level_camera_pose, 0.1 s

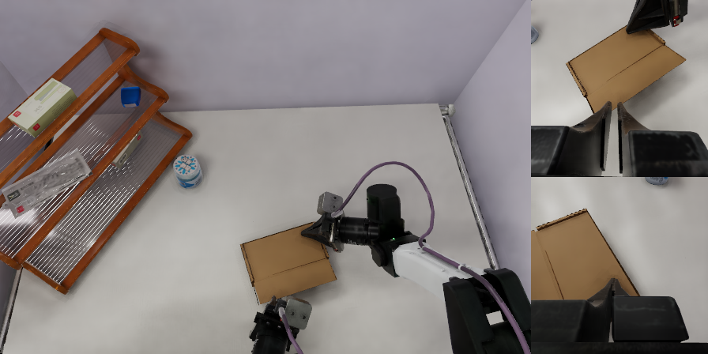R 101 849 301, -92 33 20, 20 -2 98, 0. L 32 818 143, 22 32 92, 95 15 -28, 10. Camera 918, 1 89 46, 100 -1 0
R525712325408533520520498598000 L508705286522532592595515472010

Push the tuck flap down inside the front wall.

L507703287530533589595489472009
